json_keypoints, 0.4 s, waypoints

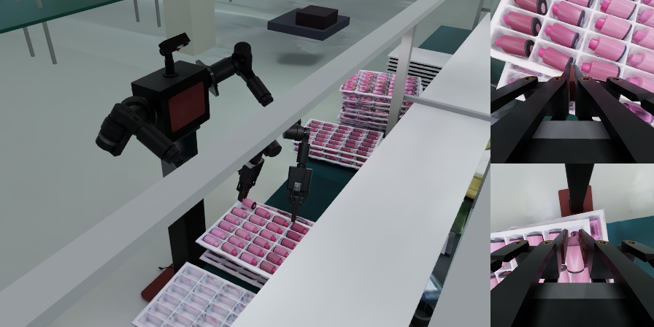R 361 -75 240, -27 0 -96, 13 99 -4, 18. L 603 -47 213, 16 -48 -86, -95 -31 0, 0. Camera 1195 -1307 1435, -46 69 -56, 83 55 0
{"right": {"points": [393.0, -75.7, 355.8, 358.1, -94.5, 240.9, 363.3, -56.5, 239.5]}, "left": {"points": [583.7, 10.4, 316.6, 593.0, -50.3, 213.0, 612.0, -44.1, 213.0]}}

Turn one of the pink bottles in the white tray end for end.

{"right": {"points": [395.0, -76.2, 351.2, 359.0, -92.7, 236.6, 359.8, -58.0, 236.6]}, "left": {"points": [584.7, 9.2, 317.4, 593.0, -50.3, 213.0, 612.0, -44.2, 213.0]}}
